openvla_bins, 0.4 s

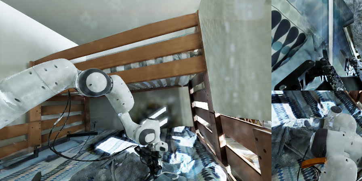R 107 517 670, 2 100 -1, -49 1 87, 27. Camera 503, -9 -99 11

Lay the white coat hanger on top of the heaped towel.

128 137 128 128 128 128 76
